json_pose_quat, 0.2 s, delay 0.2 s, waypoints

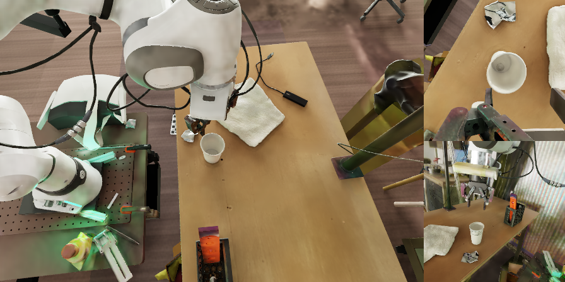R 463 65 304, 0 4 -100, 81 59 2, 69. Camera 448 -244 825, 2 45 -89, 100 -6 -1
{"arm": {"position": [0.463, 0.065, 0.304], "rotation": [0.011, -0.451, -0.892, -0.016], "gripper": 0.069}}

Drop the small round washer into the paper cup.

{"arm": {"position": [0.460, 0.061, 0.306], "rotation": [0.003, -0.457, -0.889, -0.003], "gripper": 0.088}}
